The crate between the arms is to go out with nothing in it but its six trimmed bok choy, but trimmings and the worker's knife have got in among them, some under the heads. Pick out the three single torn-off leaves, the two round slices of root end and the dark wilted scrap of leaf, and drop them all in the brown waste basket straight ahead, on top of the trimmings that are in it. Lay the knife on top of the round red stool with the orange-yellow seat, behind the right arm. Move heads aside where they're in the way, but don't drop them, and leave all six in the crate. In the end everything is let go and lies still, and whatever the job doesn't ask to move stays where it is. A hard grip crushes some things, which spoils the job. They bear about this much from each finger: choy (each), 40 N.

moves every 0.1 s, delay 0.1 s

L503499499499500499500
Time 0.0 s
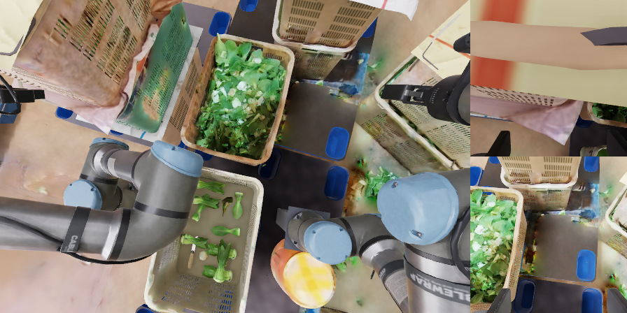C580 R591616304507588547598502483088 L366617314510588546598498482087

L512494496497501495500
L525488492492501491500
L535482486488502487500
L541479481483502486500
L542475475480503486500
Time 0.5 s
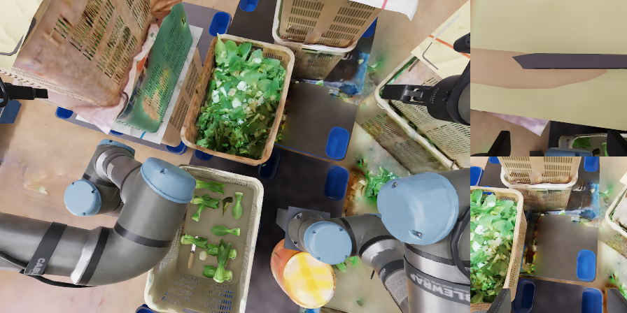C580 R591616304507588547598502483088 L378612309524591533596481482087

L541474472476503488500
L537473470474504492500
L531474471474504496500
L524476473476504499500
L518479477480503502500
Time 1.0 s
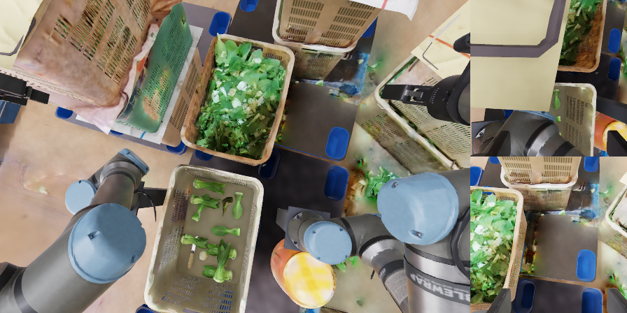C580 R591616304507588547598502483088 L394600296536593495592464488087

L512484483484503503500
L507490489491502503500
L503496495496501501500
L501499499
hold
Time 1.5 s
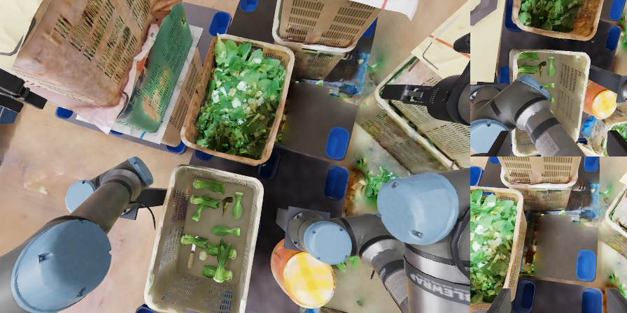C580 R591616304507588547598502483088 L397595291533592480593465491087

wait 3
L501501500
L503504501500502502500
L507509502500504503500
L512514502500507505500
L517519503501508506500
L523522503502509507500
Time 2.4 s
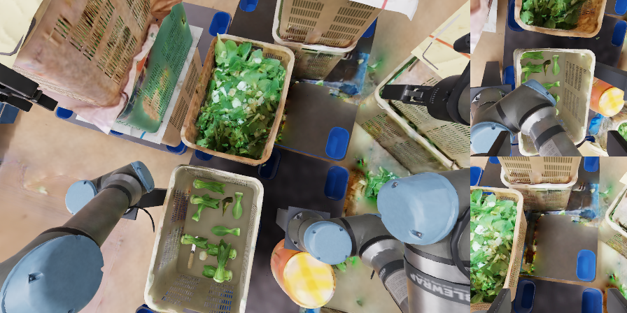C580 R591616304507588547598502483088 L400599292528594479594469485087

L528525501503510507500
L533527498504510507500
L537528495505511507500
L541529491506511506500
L543528487506511505500
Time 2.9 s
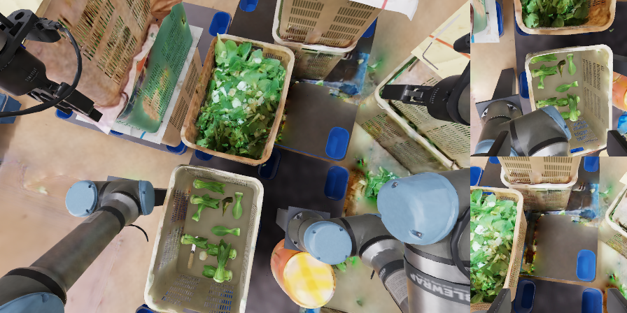C580 R591616304507588547598502483088 L417612291512598482593482467087

L543528482506510504500
L541526479506509503500
L538524476506509502500
L533521476506508501500
L527517478505507500500
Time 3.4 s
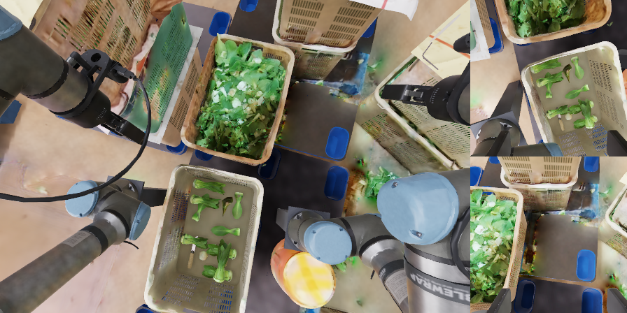C580 R591616304507588547598502483088 L435623282506599490587490452087

L520513482503504500500
L512508488502502500500
L505504495
hold
hold
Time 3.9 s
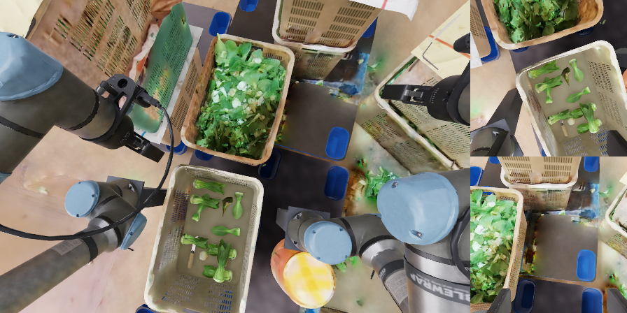C580 R591616304507588547598502483088 L441627277506600493585492448087

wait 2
L501502501
L506508503500499500500
L515517505500497500500
L524528506499495501500
L531538506499493501500
L536548503499492502500
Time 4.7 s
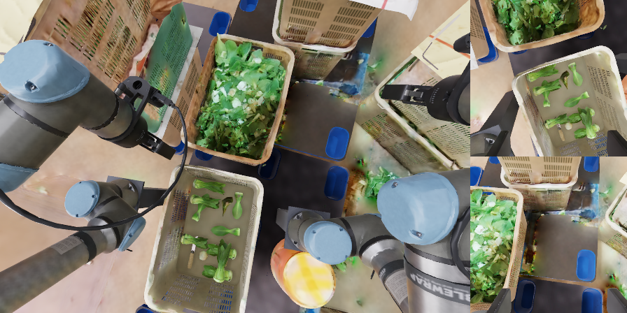C580 R591616304507588547598502483088 L448636280505600493588492453087

L540557499500490502500
L543565492499489502500
L543571485499488502500
L541577475499488502500
L536582466500487502500
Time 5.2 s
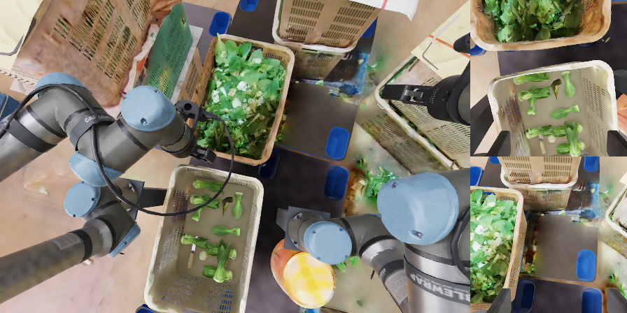C580 R591616304507588547598502483088 L467665276504600494595494469087

L530585458500487502500
L521585451500486503500
L512583445500487503500
L502580441500486503500
L493575440500487502500
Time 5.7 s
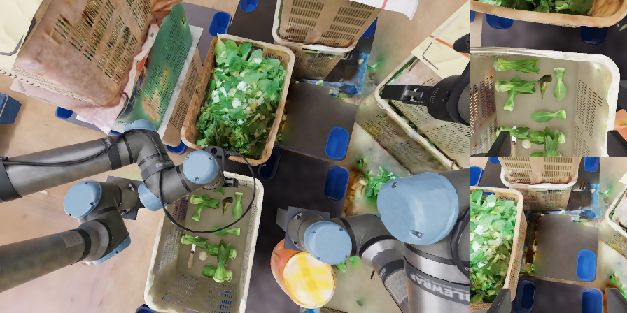C580 R591616304507588547598502483088 L476704253502600494599498490087

L484570441500487502500
L477562443500488502500
L472555447500488502500
L469546452500489502500
L468539459500491502500
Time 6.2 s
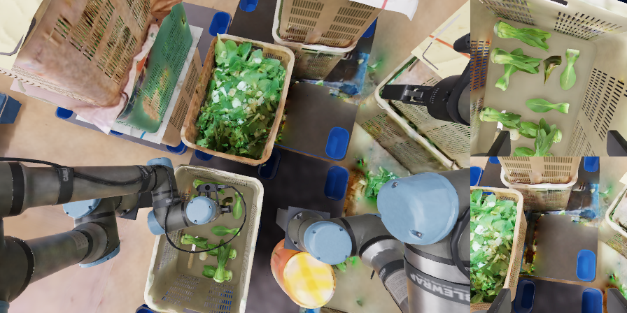C580 R591616304507588547598502483088 L466732228500600495599501510087

L470531466500493502500
L474524474500494501500
L480516481500495501500
L487509488500497500500
L494504494
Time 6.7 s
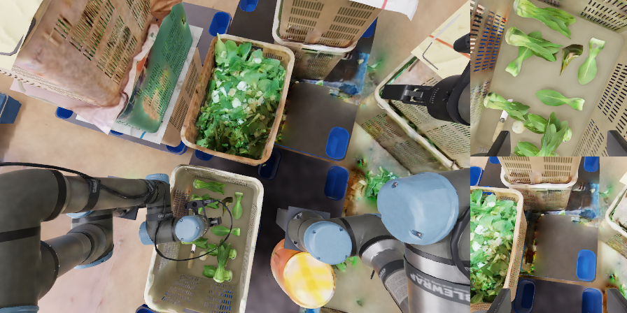C580 R591616304507588547598502483088 L456742217498600495598502519087

L498502498
hold
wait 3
L501502499500498501500
L504507498499494501500
L508514496498489502500
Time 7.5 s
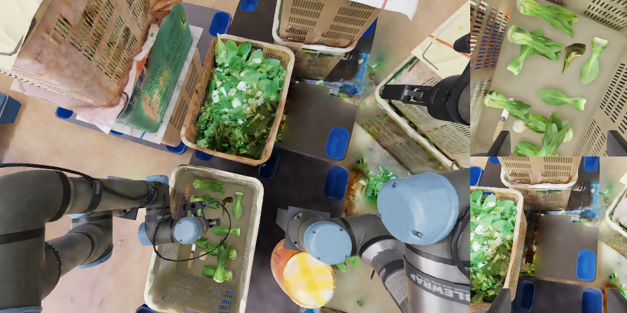C580 R591616304507588547598502483088 L456743217498600495598503522087

L513522495496483503500
L516529494496478504500
L517536493495474505500
L515542492495471506500
L514546491495470507500
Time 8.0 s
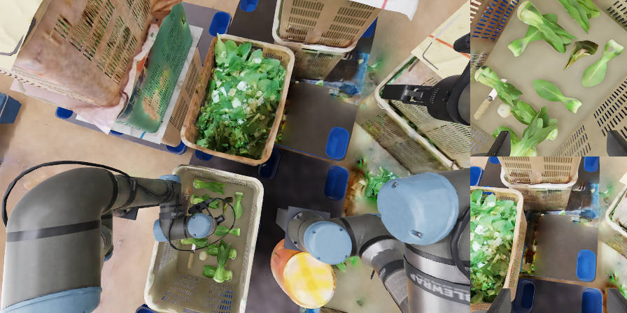C580 R591616304507588547598502483088 L462757213495599487584511553087

L511548491495470507500
L508548491495471508500
L504546491496472508500
L502542492497475508500
L500536493497479506500
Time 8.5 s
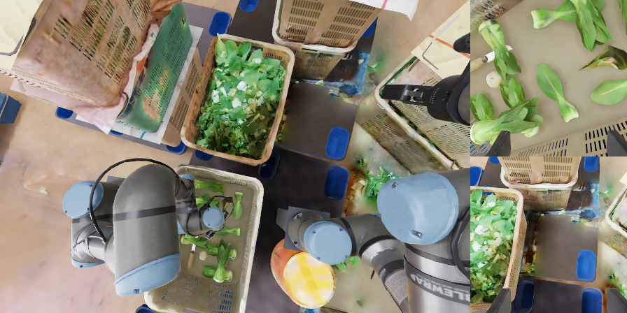C580 R591616304507588547598502483088 L466778209491597477550524583087

L499528494497484505500
L500518497498490503500
L500508499500495502500
L501502501
hold
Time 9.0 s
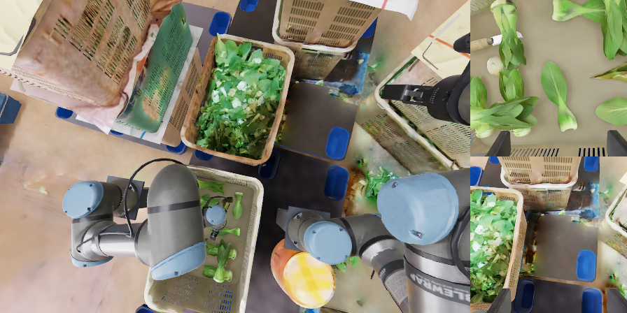C580 R591616304507588547598502483088 L465786207490596473536528589087

hold
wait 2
L502503499
L505513496504497501500
L509528491508493501500
L512542485512489501500
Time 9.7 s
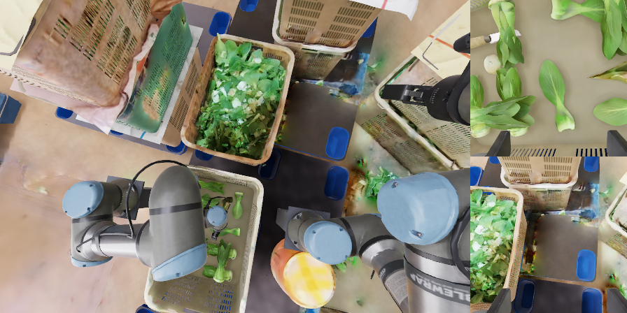C580 R591616304507588547598502483088 L467788206490597476533526591087

L514550480513487500500
L513553476513486498500
L510552475512485496500
L506547476511486495500
L504538479508489496500
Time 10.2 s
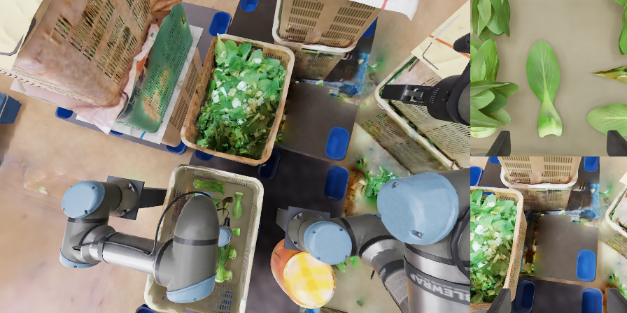C580 R591616304507588547598502483088 L473812196497600496511505599087

L501525486505493497500
L500512494502497499500
L498503499
hold
hold
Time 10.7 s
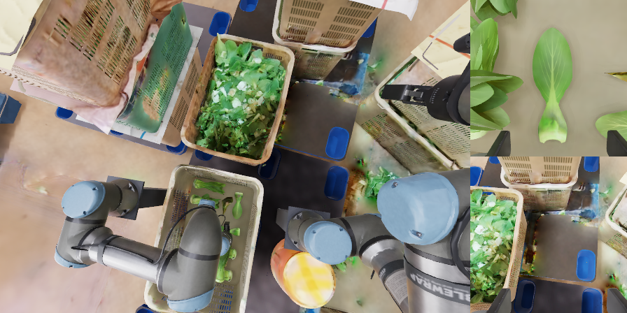C580 R591616304507588547598502483088 L473818192500600500505500600087

hold
hold
L500506500500500500460
L501512499500500500460
L501518499500500500460
L500518499500500500466
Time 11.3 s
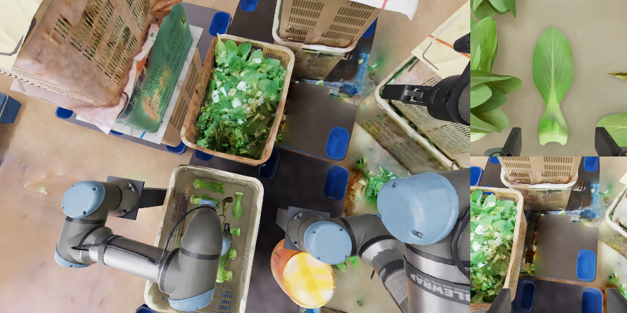C580 R591616304507588547598502483088 L474822192500600500505500600055

L500518499500500500480
L500517499500500500492
L500517499
L499515500
L499515500
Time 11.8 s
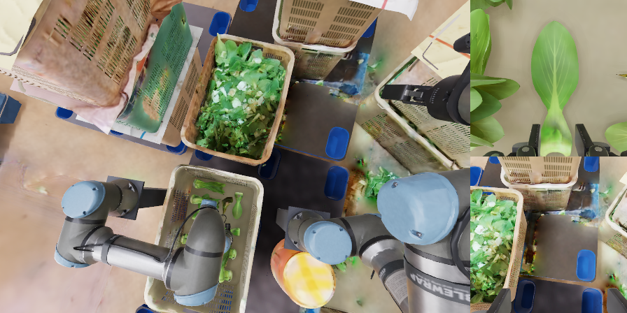C580 R591616304507588547598502483088 L474829191500600500505500600035

L499516500
L500517500
L499517500
L499517500
L499518500
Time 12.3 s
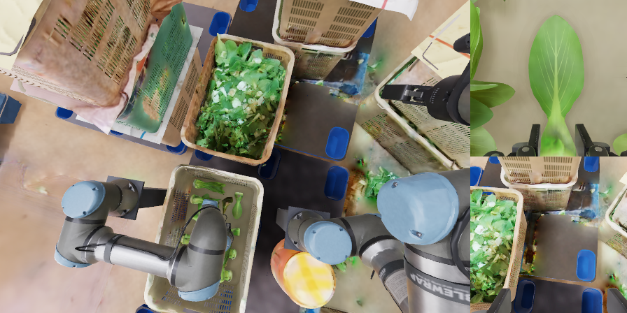C580 R591616304507588547598502483088 L474836191500600500505500600035

L499518500
L499518500
L499517500
L499517500
L498514501
